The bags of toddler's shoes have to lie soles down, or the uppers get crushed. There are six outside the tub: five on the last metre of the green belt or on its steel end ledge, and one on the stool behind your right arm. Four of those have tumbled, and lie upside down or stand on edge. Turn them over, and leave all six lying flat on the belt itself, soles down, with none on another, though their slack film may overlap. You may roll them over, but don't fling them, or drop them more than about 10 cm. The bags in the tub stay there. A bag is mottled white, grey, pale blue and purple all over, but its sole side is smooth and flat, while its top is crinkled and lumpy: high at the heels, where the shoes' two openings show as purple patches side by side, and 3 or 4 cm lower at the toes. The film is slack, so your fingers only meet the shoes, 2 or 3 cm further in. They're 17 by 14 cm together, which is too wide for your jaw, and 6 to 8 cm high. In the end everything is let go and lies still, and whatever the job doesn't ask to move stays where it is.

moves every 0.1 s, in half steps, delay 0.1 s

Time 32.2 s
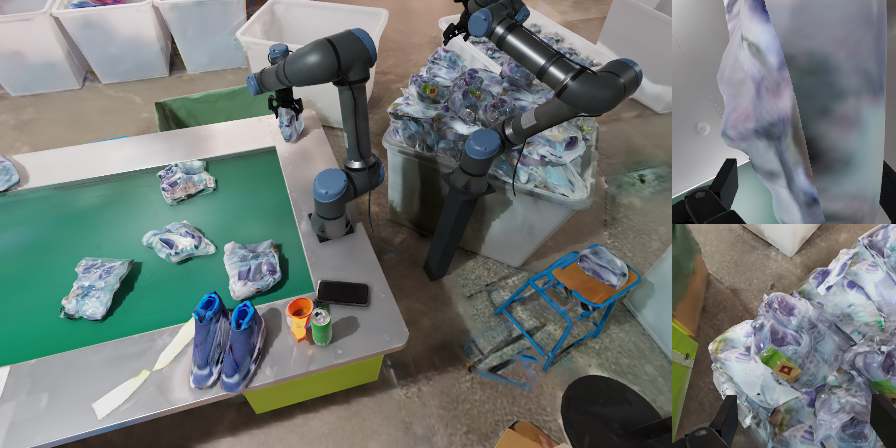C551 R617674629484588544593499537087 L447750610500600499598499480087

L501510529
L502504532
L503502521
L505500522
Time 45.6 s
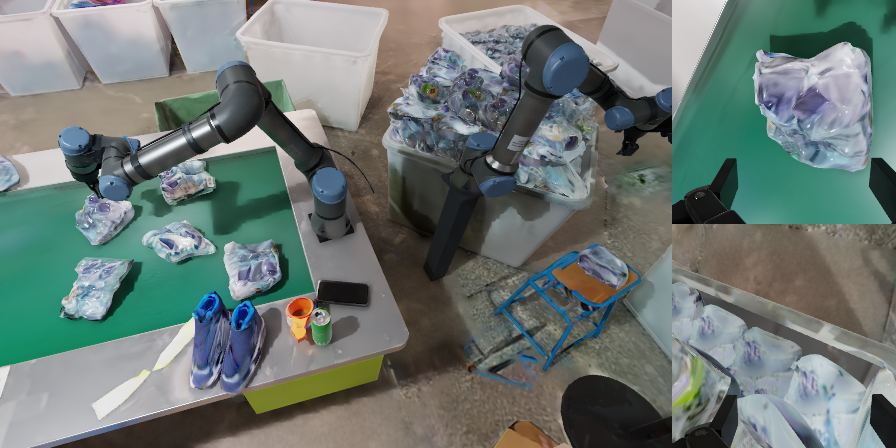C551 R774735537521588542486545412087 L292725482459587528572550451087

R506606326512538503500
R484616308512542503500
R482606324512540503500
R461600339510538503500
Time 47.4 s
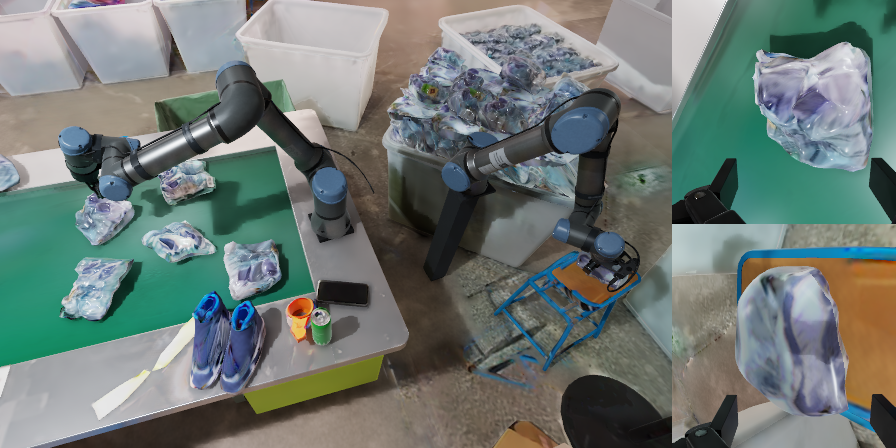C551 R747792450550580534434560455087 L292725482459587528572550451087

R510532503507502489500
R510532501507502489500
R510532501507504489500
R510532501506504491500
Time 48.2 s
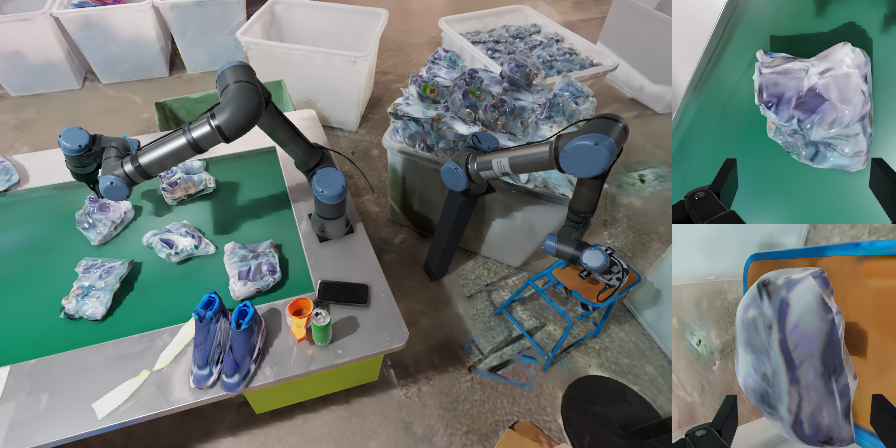C551 R750802451560570538441571462087 L292725482459587528572550451087

R510532501507504489500
R510532501506504491500
R510532501506502491500
R510530501504502491500
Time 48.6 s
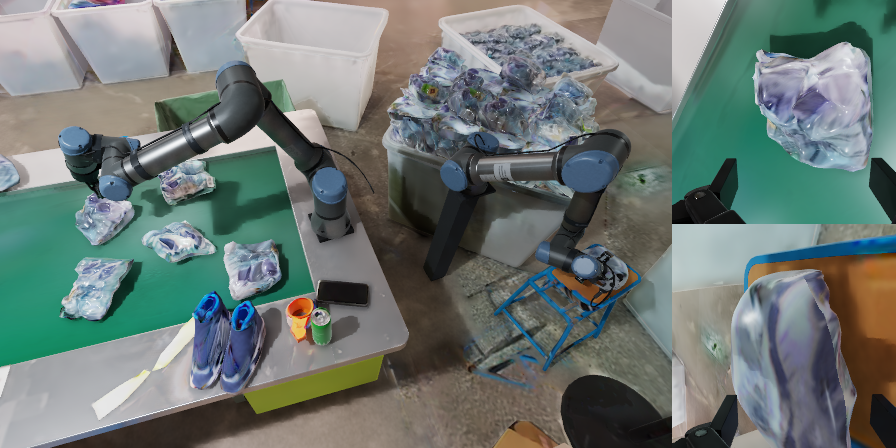C551 R752808451565565540445576466087 L292725482459587528572550451087

R513528505504502491500
R517526506504502493500
R520524509506502493500
R522526510506502493500
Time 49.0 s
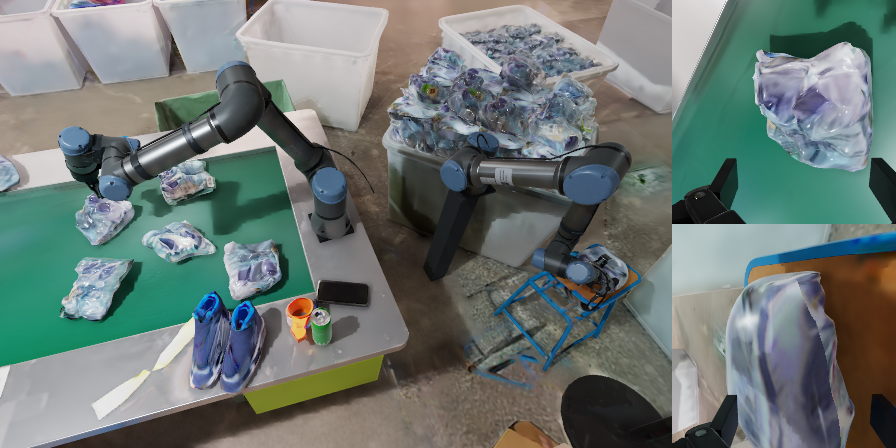C551 R755812452569560541448580469087 L292725482459587528572550451087

R516518508503502495500
R520512511
R523504514
R528506518
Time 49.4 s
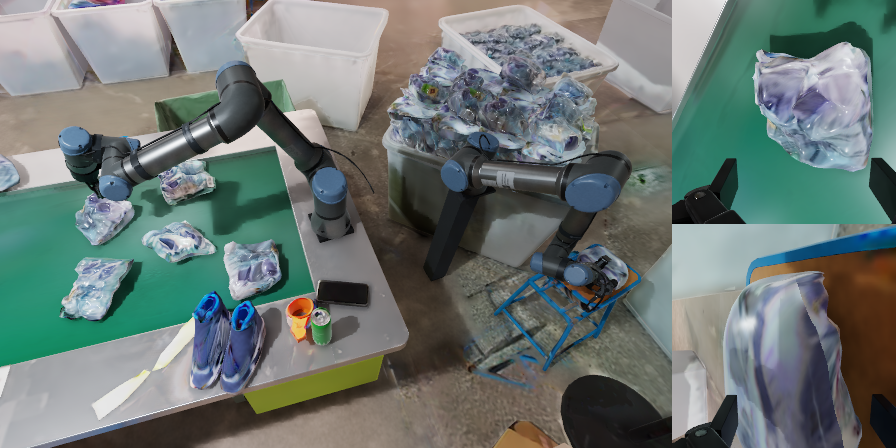C551 R758815454571557541450582471087 L292725482459587528572550451087

R525506515
R525506515
R527506515
R529504516
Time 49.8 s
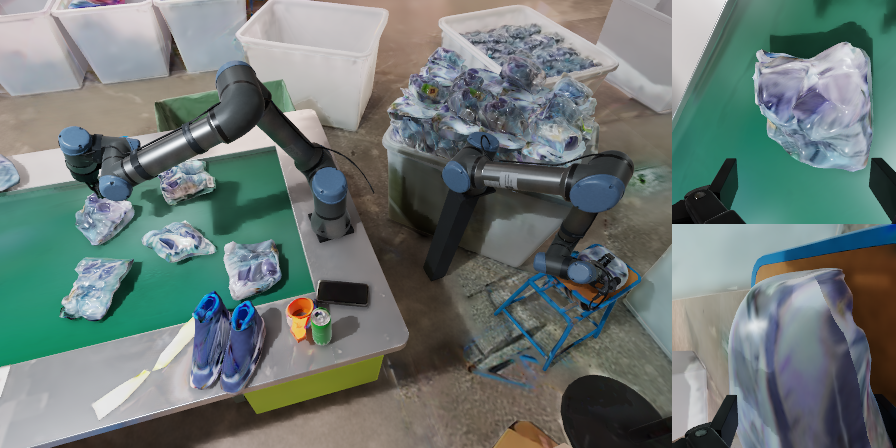C551 R763816457571557541450582471087 L292725482459587528572550451087

R525504515
R514502508500500500460
R505500503500500500460
R500498500500500500460
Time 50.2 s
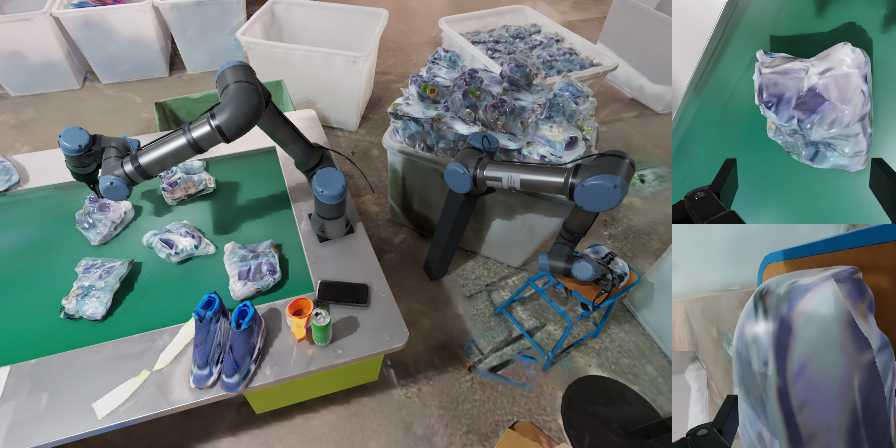C551 R767816459571557541450582471078 L292725482459587528572550451087

R500494500500500500460
R500490500500500500460
R501484498500500500460
R501478498500500500460
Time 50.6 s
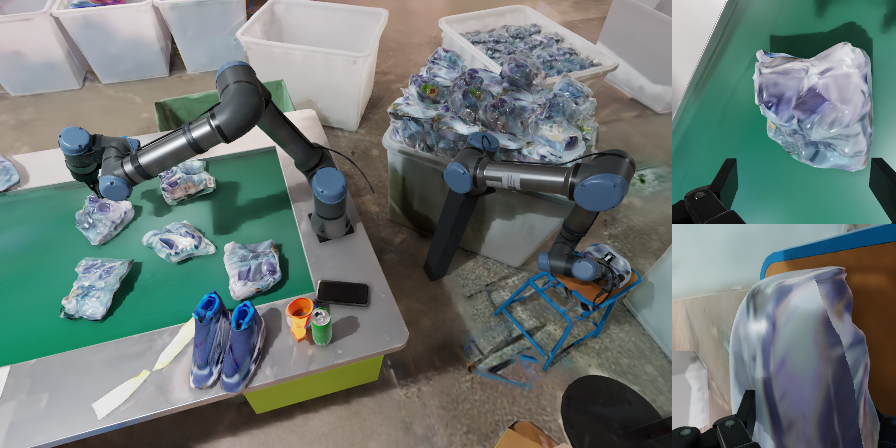C551 R767815459571557541451582471065 L292725482459587528572550451087

R501474498
R521444489508500510460
R541416478515498521460
R554386477520498528460
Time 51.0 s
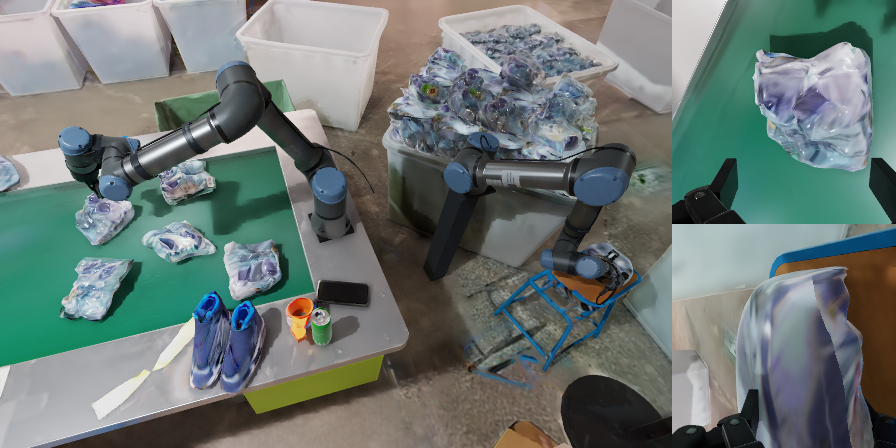C551 R768809458568559543447581473061 L292725482459587528572550451087

R545382485516496525460
R537378501515496522490
R531376508511494520490
R524376521510494517490
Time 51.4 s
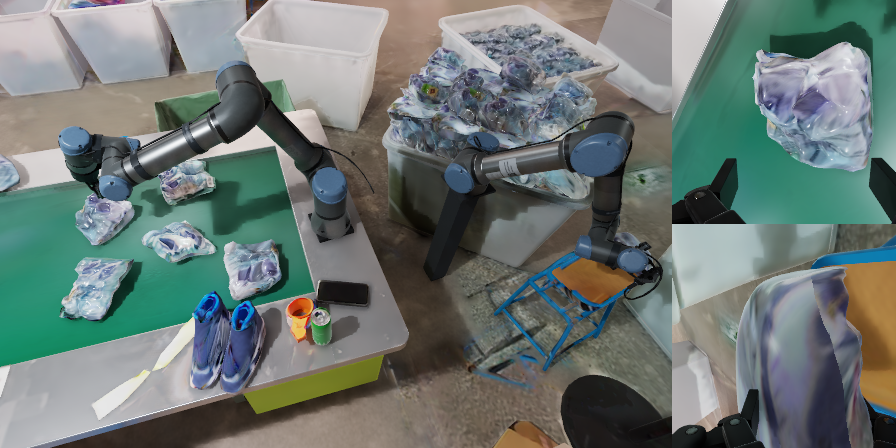C551 R776788456558564551436574481061 L292725482459587528572550451087

R519376523509492515490
R512378532509492513490
R511378536507492512490
R505378543506492510490
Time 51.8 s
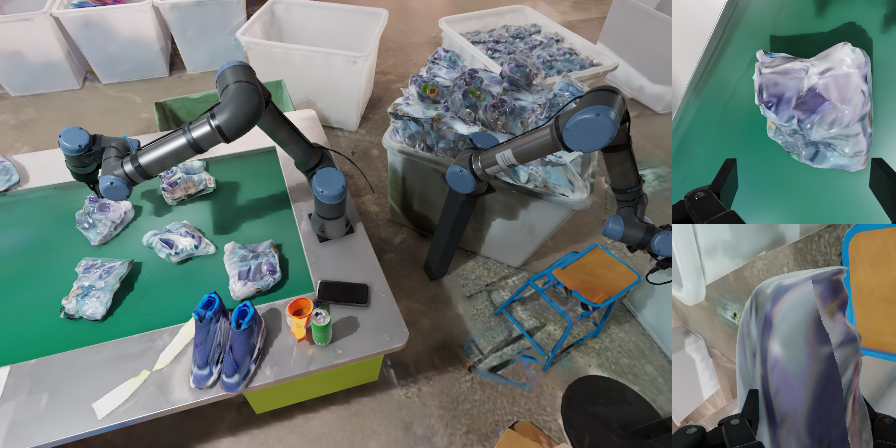C551 R779767461549566558429568482061 L292725482459587528572550451087

R502380546504492509490
R497382551504490507490
R497384553504490507490
R494386556503490505490
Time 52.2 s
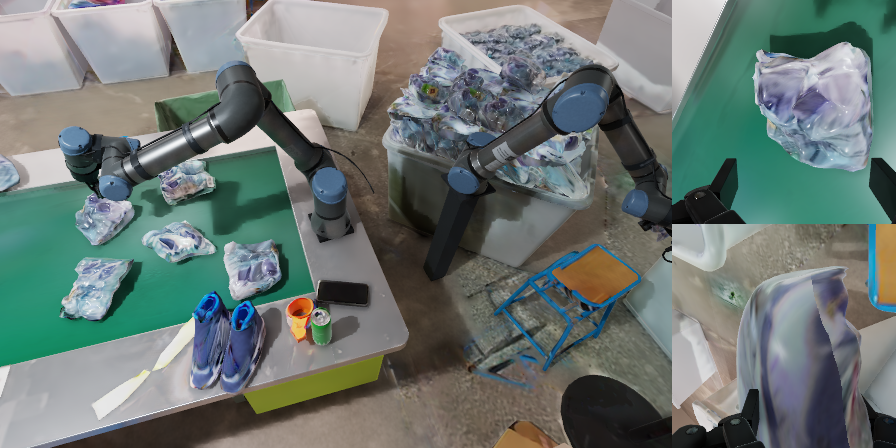C551 R779746469541566562426564480060 L292725482459587528572550451087

R491388560501490504490
R487390565501488502490
R485390566501488502490
R482394570500488500490
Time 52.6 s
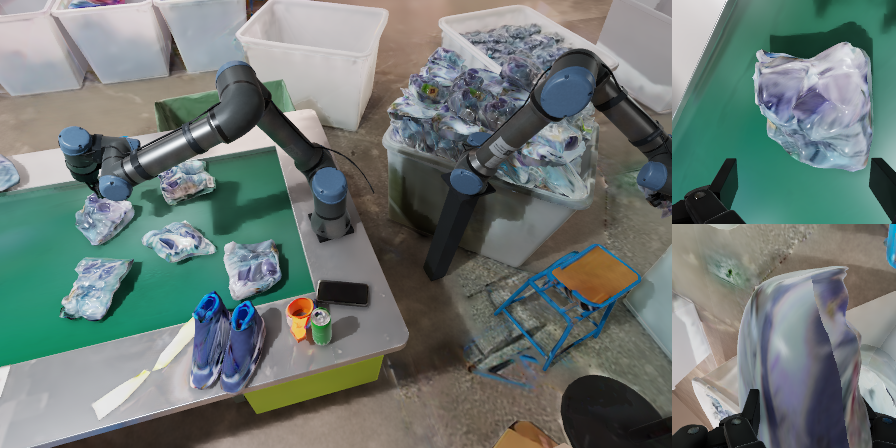C551 R777726480535567566426562476059 L292725482459587528572550451087

R479394571498488499490
R477398573499486498490
R475400574499486498490
R472402575499484496490
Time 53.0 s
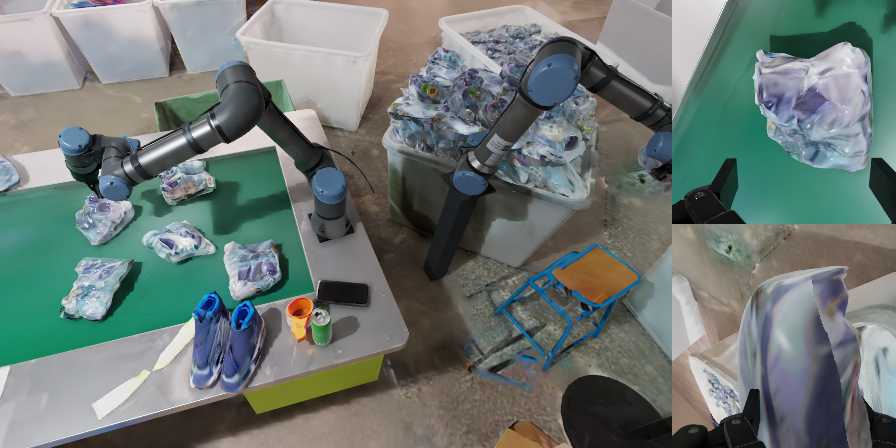C551 R773708493530567568428562470059 L292725482459587528572550451087

R470404577497484495490
R467406578498484493490
R467408580498484493490
R462410581496482491490
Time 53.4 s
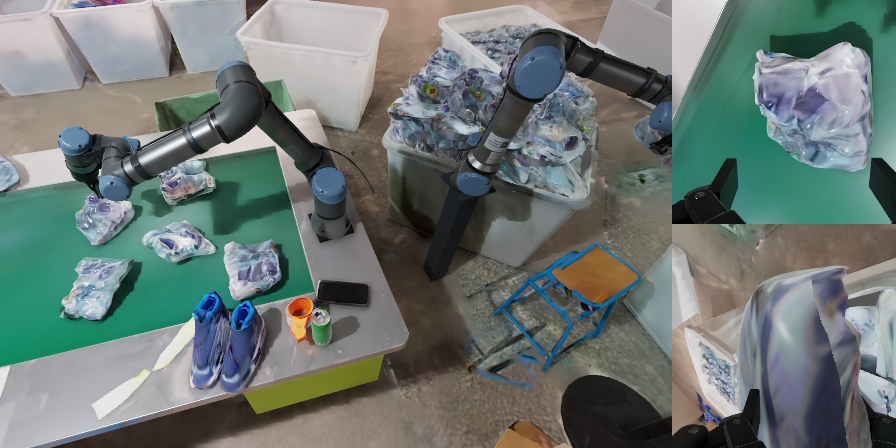C551 R767692507525567570433564463059 L292725482459587528572550451087

R462410583497482489490
R458414584495480486490
R456416584497480487490
R453418585496478484490
